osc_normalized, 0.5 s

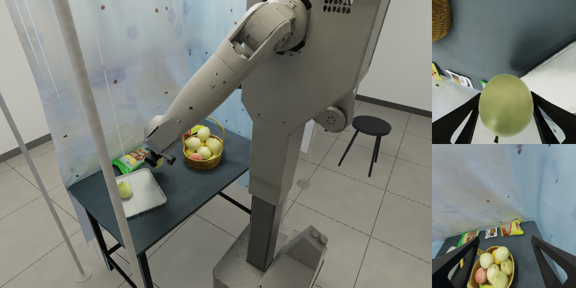R 446 -255 407, 94 -3 -34, -14 -94 -31, 89. L 569 189 100, 35 -23 -91, -12 95 -29, 77. Base. Camera -371 950 1003, 49 -67 -56, -81 -59 0

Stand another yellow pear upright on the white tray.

[0.000, 0.000, 0.000, 0.000, 0.000, 0.000, -0.98, 0.197, 0.287, -0.082, -0.005, 0.023, 0.139, -0.56, 0.000, 0.000, 0.000]
